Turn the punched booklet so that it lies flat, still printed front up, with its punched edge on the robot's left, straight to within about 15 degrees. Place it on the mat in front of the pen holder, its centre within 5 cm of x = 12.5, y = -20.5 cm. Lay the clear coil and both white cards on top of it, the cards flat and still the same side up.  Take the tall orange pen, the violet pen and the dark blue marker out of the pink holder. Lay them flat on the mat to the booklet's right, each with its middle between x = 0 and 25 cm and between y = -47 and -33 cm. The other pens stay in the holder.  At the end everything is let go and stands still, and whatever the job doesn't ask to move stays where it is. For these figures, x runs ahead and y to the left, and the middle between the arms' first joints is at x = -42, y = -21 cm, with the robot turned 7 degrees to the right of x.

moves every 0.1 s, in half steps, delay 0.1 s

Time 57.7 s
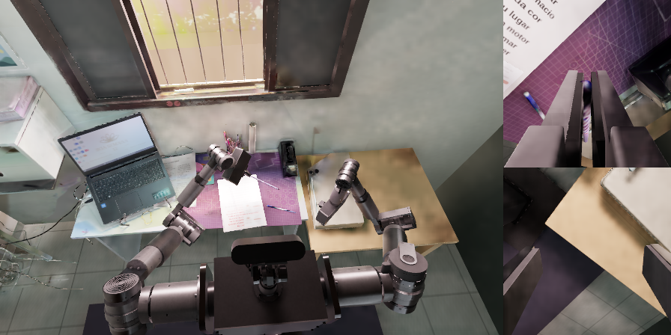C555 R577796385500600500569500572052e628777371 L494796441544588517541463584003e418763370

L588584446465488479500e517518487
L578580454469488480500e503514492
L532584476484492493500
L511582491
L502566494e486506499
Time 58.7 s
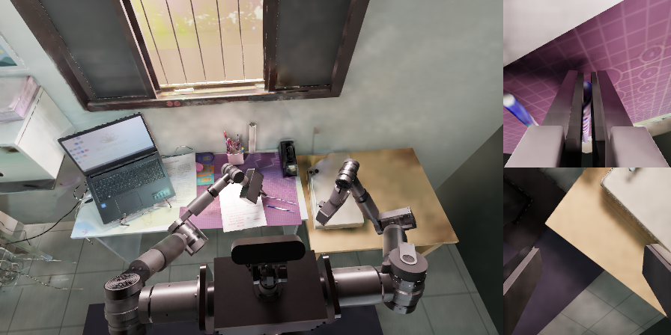C555 R577796385500600500569500572052e628777371 L512826430556583501528480594007e422770365

Le489494507
L496500502
hold
hold
hold
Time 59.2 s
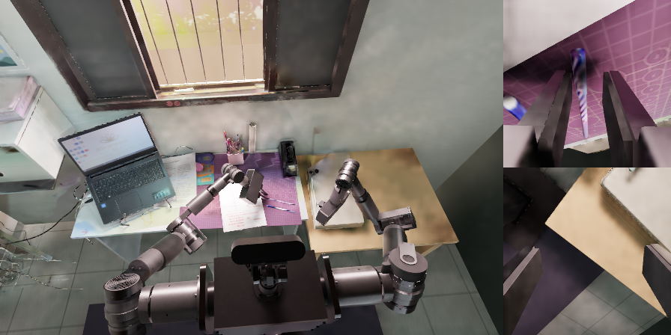C555 R577796385500600500569500572052e628777371 L512826430556583501528480594014e421769366

hold
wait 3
L496470502504502500500
L494442502508506503500
L475426516519514507540
L460422531527520510540e454456531
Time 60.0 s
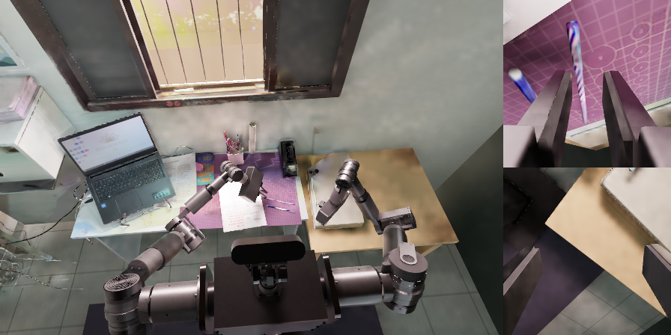C555 R577796385500600500569500572052e628777371 L511818430555583502531476592024e418767368

L431432563545532517522e439450534
L405446589558540524500
L397450593560542525500
L397450593560542525500
L395450592560540525500
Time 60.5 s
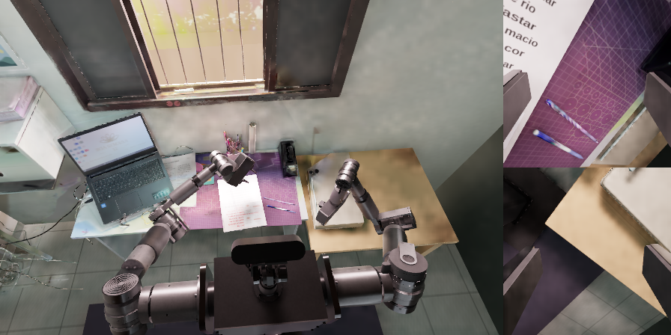C555 R577796385500600500569500572052e628777371 L491803449545586525565449556054e403758373

L395450590560540525500e435502489
L393452590560542527500e435510483
L399456587558540522500
L397454587556540522500
L393456586556540526500
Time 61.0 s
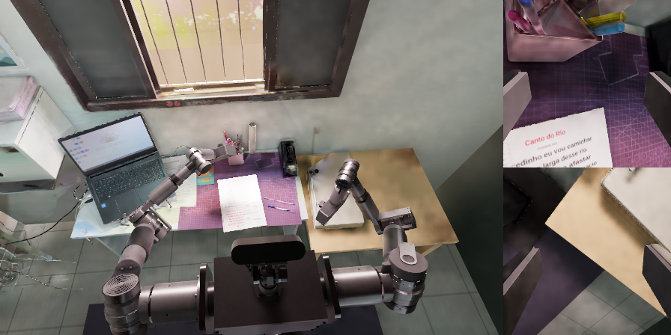C555 R577796385500600500569500572052e628777371 L467789473545571554587452492054e385756372

L409466585551534522500e453488488
L428480581543528517500e478490494
L477506564523514508500
L510528551
L524520526
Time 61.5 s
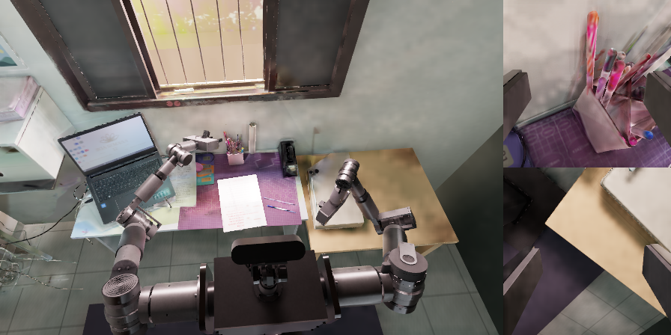C555 R577796385500600500569500572052e628777371 L450785493550556566586474457054e377753370

L515506511
L508500505
hold
hold
hold
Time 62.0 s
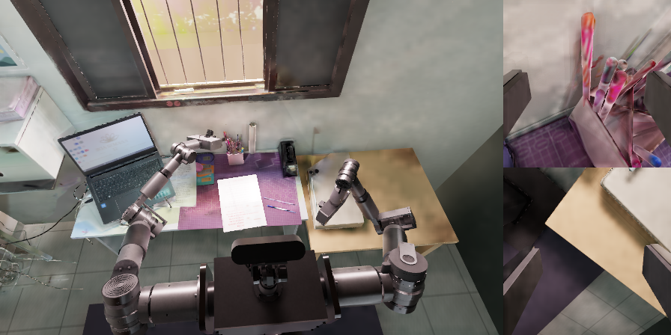C555 R577796385500600500569500572052e628777371 L453787496550556566586474456055e382752372

L506516504500502502460
L513530509502502502460
L519530513500500500472
L519526515500500500489
L515514511
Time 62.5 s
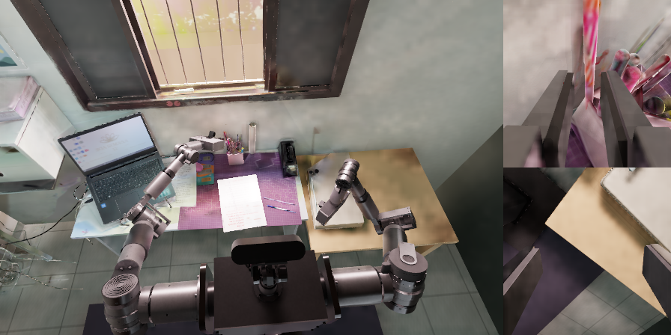C555 R577796385500600500569500572052e628777371 L455792498550556566586475456011e386752373

L510508507
L504502504
hold
hold
hold
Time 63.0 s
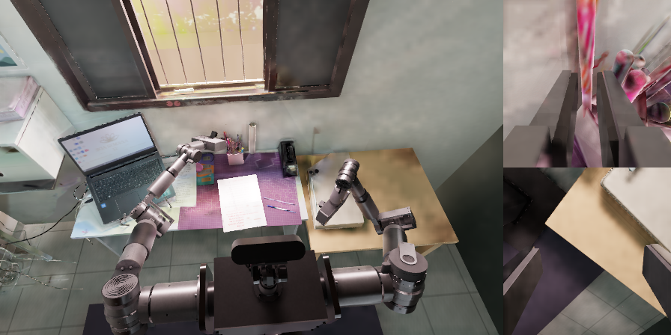C555 R577796385500600500569500572052e628777371 L457793499550556566586476455008e389752374

hold
L502504502
L504506506
L507506509
L507506509
L508504507
L506504504
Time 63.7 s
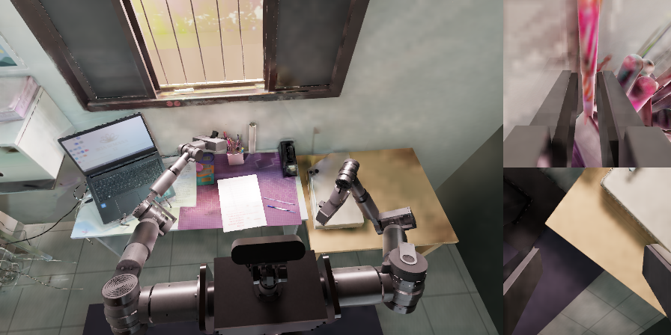C555 R577796385500600500569500572052e628777371 L458795501550556566586476455008e392751375

L504504504
L504504504
L504504504
L504504502
L504502502
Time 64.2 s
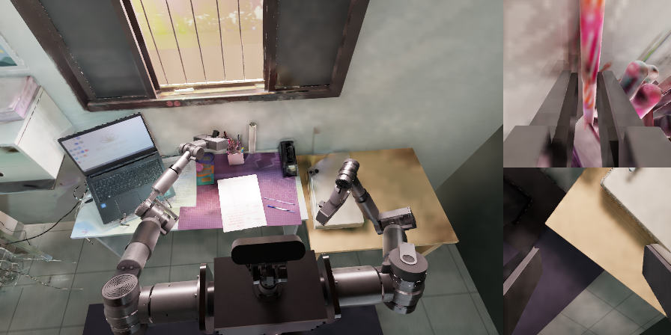C555 R577796385500600500569500572052e628777371 L459795503550556566586475455008e394750376

L504502502
L500500500500500500500
L500500500500500500500
L490496497
L494496496
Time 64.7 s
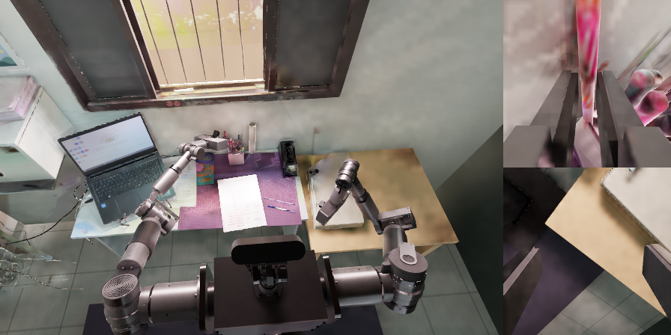C555 R577796385500600500569500572052e628777371 L460795502551556566586475455008e394750376

L496498500e496502498
hold
hold
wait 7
L502504498
L502506500
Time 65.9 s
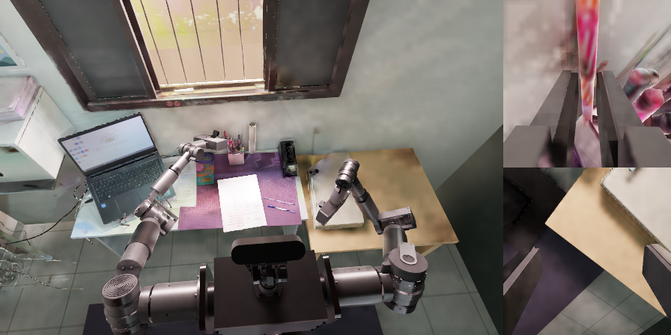C555 R577796385500600500569500572052e628777371 L459795502550556566586476455008e393750376

L502506500
L502506500
L504506500
L502506500
hold
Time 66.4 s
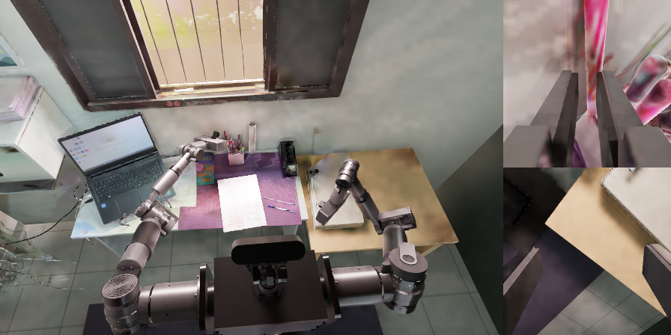C555 R577796385500600500569500572052e628777371 L459797502550556566586476455008e394751375

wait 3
L504500498
L506498498
L506500500
L506500500
L504498500
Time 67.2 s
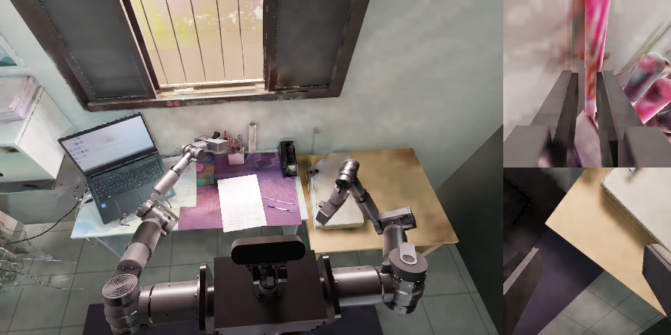C555 R577796385500600500569500572052e628777371 L460797502550556566586476455008e394751376

hold
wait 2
L502500502
L502502504
L504502504
L504500504
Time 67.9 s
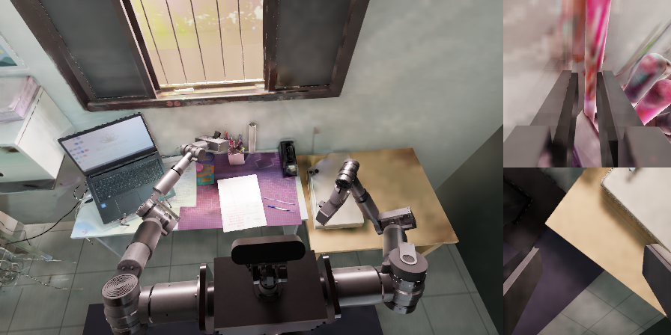C555 R577796385500600500569500572052e628777371 L461796502551556566586475455008e395751376

L500500500500500500500
L500500500
L486500497
L492500495
Le494506498
